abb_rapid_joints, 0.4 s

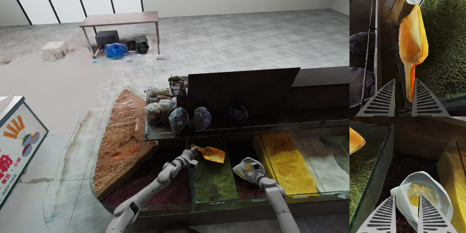R joints -78 -64 32 -105 51 -52 9, 534 -567 172, 69 -7 -72, 9 -98 18, 54. L joints 7 13 60 -85 44 18 -33, 690 -207 236, 67 -60 -44, -40 21 -89, 41. Camera -58 -26 1379, 70 -3 -71, -7 -100 -3
T_ROB_R: MoveAbsJ [-78.1,-64.0,31.8,-104.7,50.7,-52.1,9.5], vmax, fine, tool0;
T_ROB_R: g_MoveTo 53.6;
T_ROB_L: MoveAbsJ [7.3,13.0,59.7,-85.4,44.4,17.5,-33.0], vmax, fine, tool0;
T_ROB_L: g_MoveTo 40.7;

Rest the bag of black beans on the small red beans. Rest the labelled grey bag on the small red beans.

T_ROB_R: MoveAbsJ [-80.8,-61.2,39.5,-113.1,54.4,-58.2,7.1], vmax, fine, tool0;
T_ROB_R: g_MoveTo 99.8;
T_ROB_L: MoveAbsJ [13.2,17.1,53.8,-96.3,41.9,23.2,-33.9], vmax, fine, tool0;
T_ROB_L: g_MoveTo 100.1;
